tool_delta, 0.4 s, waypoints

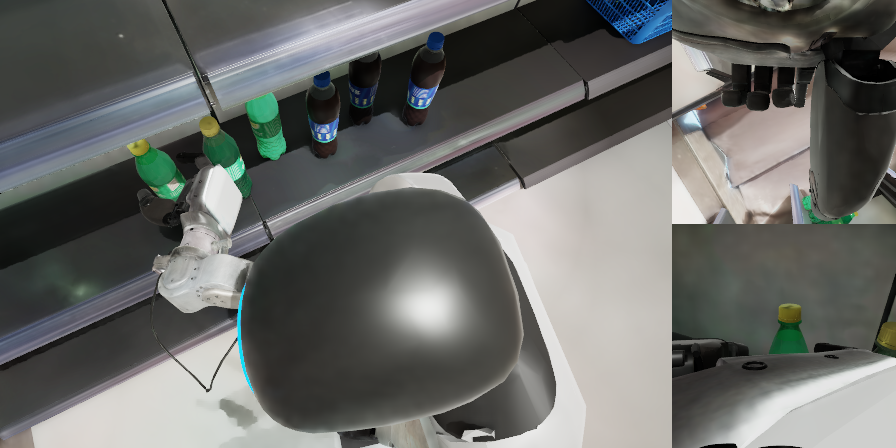R -274 571 324, -79 10 61, 61 -1 79, 67, tips -47 60 198, -47 144 205, -40 77 130, -64 82 125, -80 90 121. L -169 628 -193, -91 15 39, -42 -24 -88, 104, tips 6 43 197, 11 170 209, 21 89 128, 40 92 130, 61 100 128. Camera 785, 0 92 39, 100 0 0

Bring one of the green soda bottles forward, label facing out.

R523505563500499500501
